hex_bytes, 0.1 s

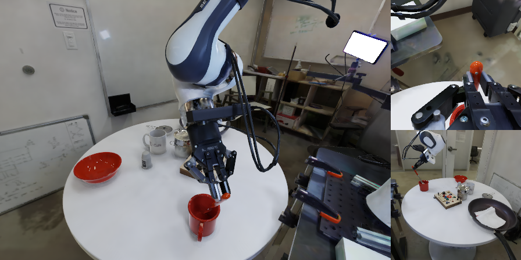R 71 296 266, 29 69 -66, -92 1 -39, 18. Camera 498, 2 47 88, 100 -5 0

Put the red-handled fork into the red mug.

7BD802827800800800FFF
